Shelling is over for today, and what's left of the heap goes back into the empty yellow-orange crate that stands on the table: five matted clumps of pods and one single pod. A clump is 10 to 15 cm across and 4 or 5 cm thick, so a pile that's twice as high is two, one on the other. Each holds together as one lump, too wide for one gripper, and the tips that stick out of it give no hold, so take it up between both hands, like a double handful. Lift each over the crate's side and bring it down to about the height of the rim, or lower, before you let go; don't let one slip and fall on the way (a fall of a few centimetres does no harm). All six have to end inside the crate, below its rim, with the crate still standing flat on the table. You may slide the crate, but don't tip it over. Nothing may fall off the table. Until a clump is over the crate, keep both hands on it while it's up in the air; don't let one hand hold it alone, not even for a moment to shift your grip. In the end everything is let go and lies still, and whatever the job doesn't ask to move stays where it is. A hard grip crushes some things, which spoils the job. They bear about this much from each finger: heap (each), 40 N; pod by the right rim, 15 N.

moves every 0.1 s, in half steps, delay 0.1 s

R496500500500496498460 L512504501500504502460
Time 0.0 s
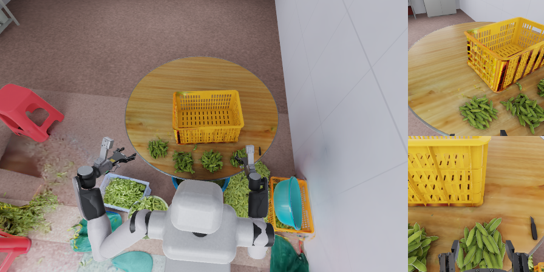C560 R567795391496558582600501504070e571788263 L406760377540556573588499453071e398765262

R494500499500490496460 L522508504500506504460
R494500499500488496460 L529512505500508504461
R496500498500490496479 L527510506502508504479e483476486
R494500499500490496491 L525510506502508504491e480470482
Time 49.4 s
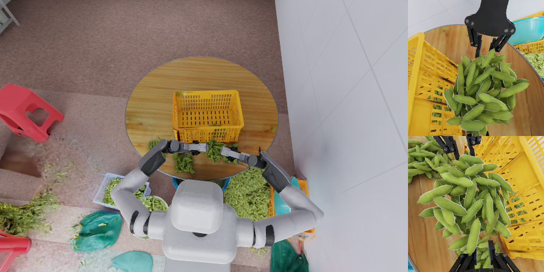C560 R540787392454570555534457584016e621741293 L504787396560573534497544410017e407761321

R475490492501494506500 L519494486500506498500
R477490492500494504500 L519496486500506496500
R477490492500494504500 L519496486500506496500
R477488494500494504500 L519496486500506498500
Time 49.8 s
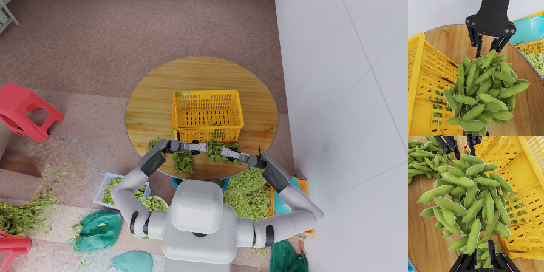C560 R540787392453570554533457584016e621741293 L504786397560573534497544410017e407761321

R477488494500494504500 L519496486500506498500
R477490494503494506500 L519496486500506496500
R477490494503496506500 L519498484498506496500
R477490494500496504500 L519496484498506498500
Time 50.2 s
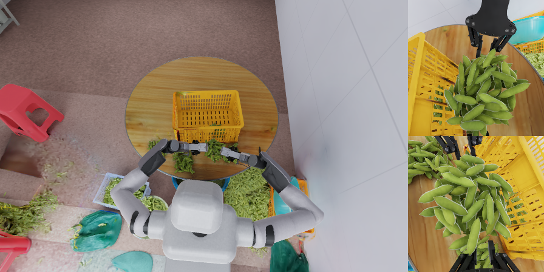C560 R540787392453570555534457584016e621741293 L504786397560573534497544410017e407761321

R477488494500494504500 L519496486500506498500
R477488494500494504500 L519496486500506498500
R477490494502494504500 L519496484500506496500
R477490494502494504500 L519496484500506496500
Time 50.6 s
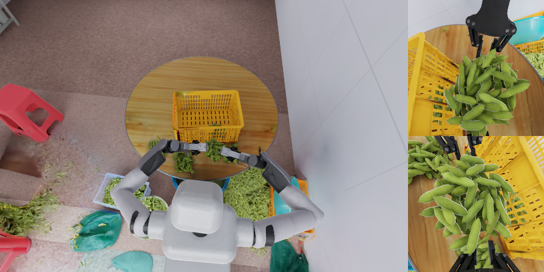C560 R540787392454570554533457584016e621741293 L504786397560573534497544410017e407761321

R477490494503494506500 L519496486500506498500
R477490494501494506500 L519494486500506498500
R477490494500494504500 L519496486500506498500
R477488494500496504500 L519496484500506496500
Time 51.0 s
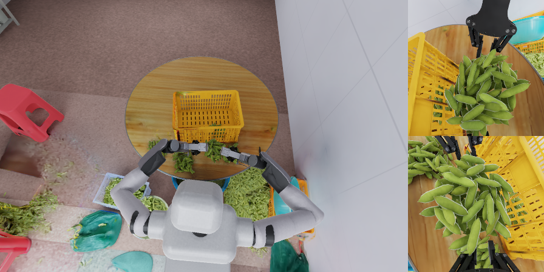C560 R540787392453570554533457584016e621741293 L504786397560573534497544410017e407761321

R478488496502496504500 L519496484500506496500
R477488494502494504500 L519496486500506498500
R477488494501494506500 L519494486500506498500
R477488494501494506500 L519496486500506498500
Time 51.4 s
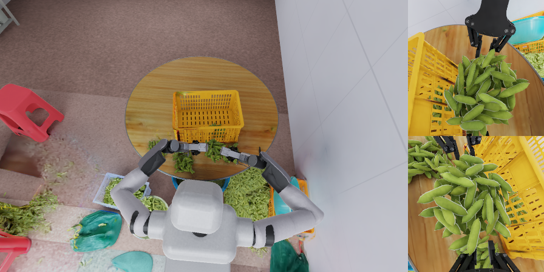C560 R540787392454570554533457584016e621741293 L504786397560573534497544410017e407761321

R477490494502494504500 L519496486500506496500
R477490494502494504500 L519496486500506496500
R477490492500494504500 L519496486500506498500
R477488492501494506500 L517496486500506498500
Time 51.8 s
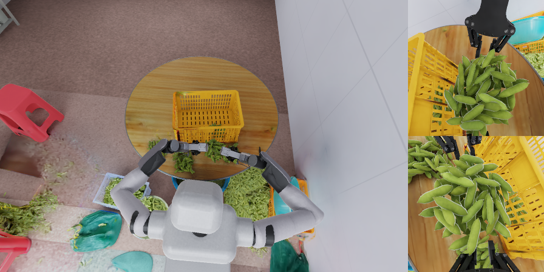C560 R540787392453570554533457584016e621741293 L504786397560573534497544410017e407761321

R477488494503494506500 L517496486500506498500
R478478500502494504500 L519486490
R480468506502494504500 L520476496
R481462512504494504500 L522470500500504496500
R481462512504494504500 L522470500
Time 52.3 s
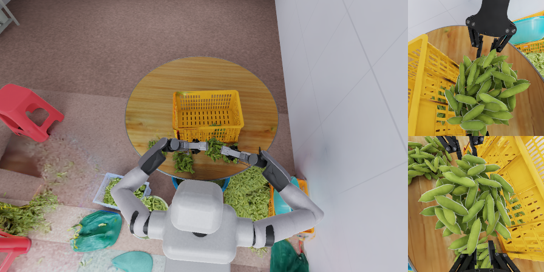C560 R540784393453570554532456584016e621741294 L505783398560572535498545411017e407760323

R481462512502494504500 L522470498502506496500
R481460512503494506500 L522468498502506498500
R483460512505494506500 L522468498e502480520
R483468508504496504500 L522476496e500480518
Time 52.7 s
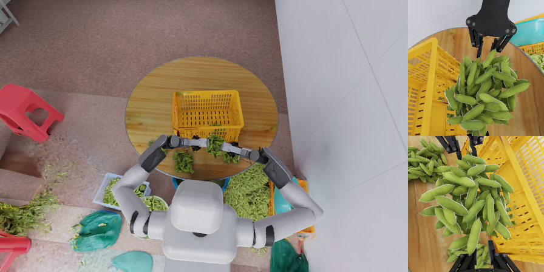C560 R541779396453569555532456584016e621740296 L505778401560572535498545411017e408758326

R479468508504494504500 L518478498502504498500
R479466510504494504500 L518476502
R479462514504494504500 L521472506504504498500
R481464514504494504500 L520472504504504498500
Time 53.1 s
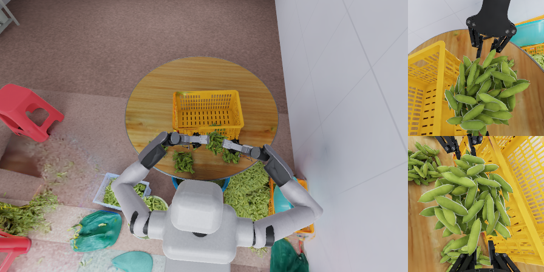C560 R541774399453568556532454583016e620739298 L506773404560571537499547412017e408755328

R481464514504494504500 L520474502502506498500
R481464512504492504500 L520474502502506498500
R481464514506492503500 L520474502504506498500e502480518
R481470510504494504500 L520480498502506498500e499480514
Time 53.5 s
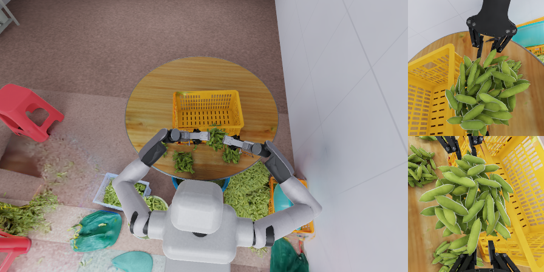C560 R542770403452567557531452582016e620738300 L506769407560570539500549413017e409753331

R479474512506494503500 L518484504504504498500
R480474518508494503500 L519484510506504497500
R482476520508494503500 L521484514508506497500
R482476522508494503500 L522482516508506497500
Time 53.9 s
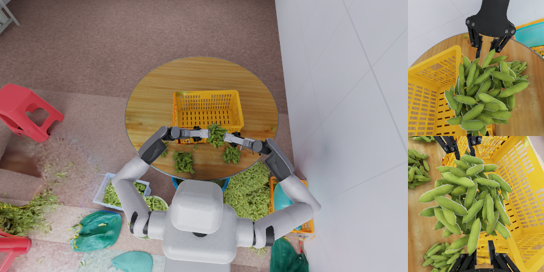C560 R542767407452565559531449580016e619738302 L506766411560568541500552414017e410751333

R482476522508494503500 L522484516508504497500
R482476522510494501500 L522484516508504499500
R480478522508494501500 L520484516508506499500
R479480514506494503500 L519486508506506497500
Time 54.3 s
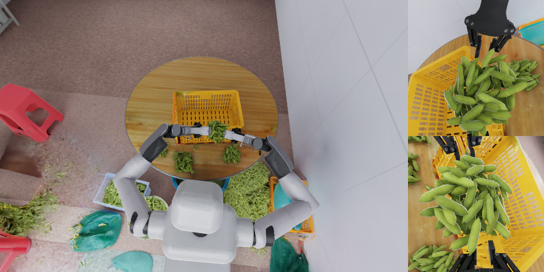C560 R543764413452562562530445578016e618738305 L507764416560566545500556417017e411750334

R481484514506496503500 L519490510508504497500
R482486520508496501500 L522490516510504497500
R480488524510494501500 L522492518508504497500
R480488524510494503500 L520492520508506497500
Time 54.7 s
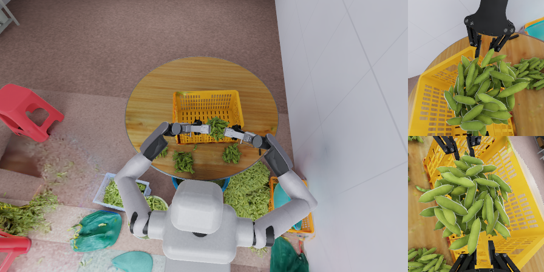C560 R543763417453559566530441575016e616739307 L507762421560564548501560420017e413750335

R480488524508494503500 L520490520510506497500
R480488524508494501500 L520492520510504497500
R482488524510496501500 L522492520510504499500
R482488518508496501500e487514511 L521492512508506499500
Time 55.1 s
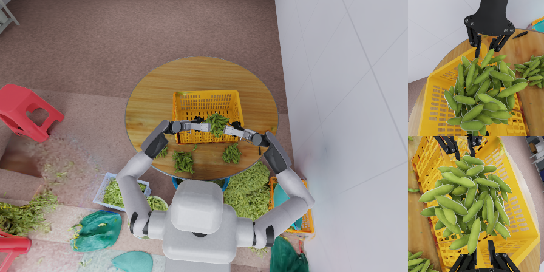C560 R544762423453555569529436571016e614740309 L508762427561560552501565424017e414750337

R482490518506494503500e485514515 L521492512506506497500
R480492520504494504500 L520494518506504497500
R482492524504496502500 L520494520506504497500
R480490524506496501500 L520492520506504497500
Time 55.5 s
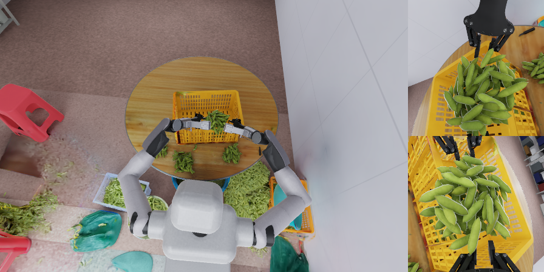C560 R544761428453553571529434569016e612741312 L508761432561558554501567426017e417749338

R480490524506494503500 L520492520506504499500
R482490526506494503500 L522492520506504499500
R482488526506496501500 L522492522508506497500
R482490518504496502500 L521492514506506497500
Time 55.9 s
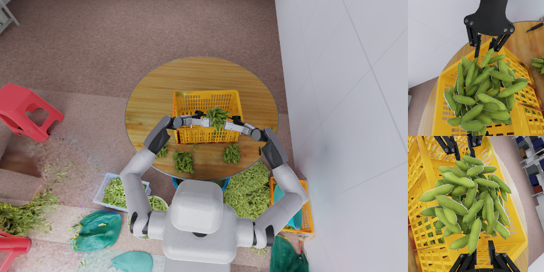C560 R545761434453551572529431567016e610742315 L509761438562556556501570429017e419748340

R480492518504496502500 L519496514
R482492524504496502500 L520496518504504498500
R480492526504494502500 L520496522504504498500
R480494526504494502500 L520496522504504500500
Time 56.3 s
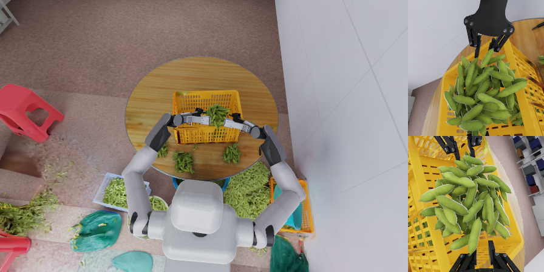C560 R545761440453549573528430565016e607742318 L509761443562555556501571429017e422747342

R480494526504496502500 L520496522504504500500
R482494526 L520496522506504497500
R482494526502496504500 L520496522506504497500
R482492518502496504500 L521496514
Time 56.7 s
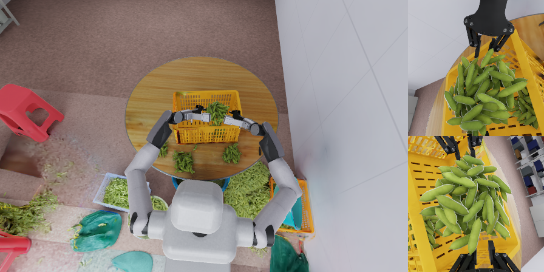C560 R545762445453548574528429564017e604742321 L509762449562554557501573431017e425746344

R481498516 L521502512
R480504518504494502500 L519508514
R480510518504494502500 L519512514
R480510520 L520512516
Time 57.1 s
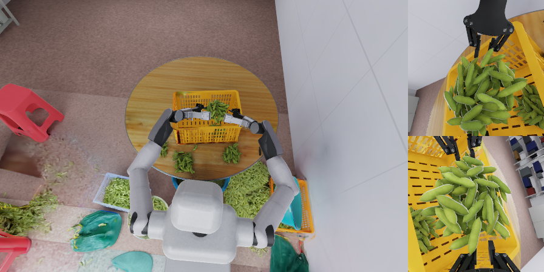C560 R545765449453547574528428563017e600742324 L509765453562554558501573431017e429745345

R480510520 L520510516
R480510520 L520510516504504500500
R482508520 L520510516504504500500
R481504514 L521506510
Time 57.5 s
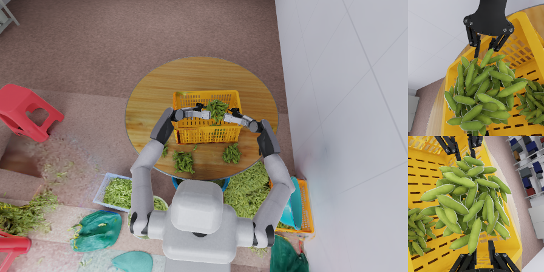C560 R545769454453547574528428564017e597742327 L509769457562553558501573432017e432744347

R481506510 L519508506
R479510512 L519512506
R479516512 L519518508
R481516512 L519518508
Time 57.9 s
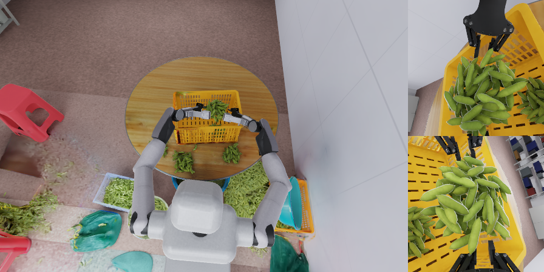C560 R545773457453547574528428563017e594742329 L509773460562553558501573432017e436743347

R481516512 L519518508
R479516512 L519518508
R479516512 L519518508
R479510510 L518510504
